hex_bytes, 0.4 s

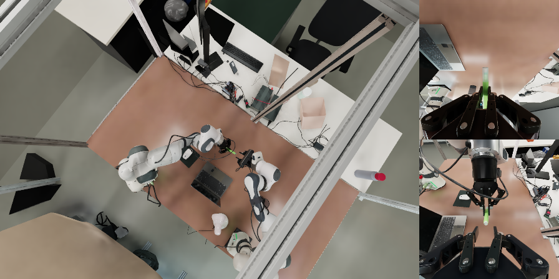R 225 1215 -17, -47 82 33, 58 1 82, 42. L 156 1273 29, 53 77 -37, 57 0 82, 14. Camera 1528, 0 100 9, 100 0 0

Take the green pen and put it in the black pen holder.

87F7DB9438008008008447FD80C8027F77FC7F8FFA
